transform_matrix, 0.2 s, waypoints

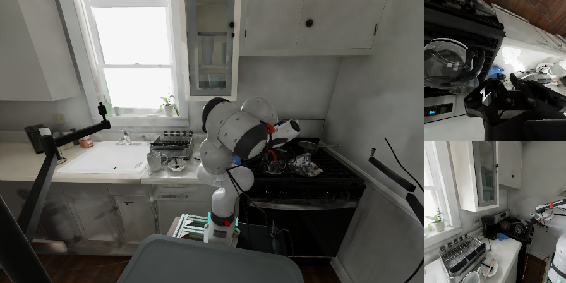R 353 -161 197, 51 42 -75, -47 87 16, 35. Camera -655 -66 705, 90 17 -39, 18 -98 0
matrix: -0.721 -0.474 0.506 0.353 -0.274 0.865 0.420 -0.161 -0.637 0.164 -0.753 0.197; gripper: 0.035

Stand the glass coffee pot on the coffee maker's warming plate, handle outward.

matrix: -0.656 -0.533 0.534 0.352 -0.278 0.829 0.485 -0.203 -0.701 0.170 -0.692 0.192; gripper: 0.036
